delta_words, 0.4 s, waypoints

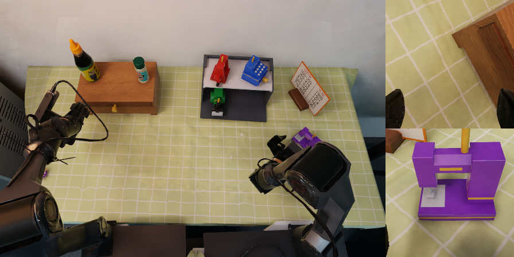R 333 821 285, 66 50 56, 64 2 -77, 98. L -373 737 349, -13 85 51, 50 -39 77, 68. Camera 861, -1 91 40, 100 1 0

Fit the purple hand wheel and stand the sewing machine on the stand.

R right 0 open 1 L left 102 down 27 near 105 tipnear 14 ccw 26 open 1
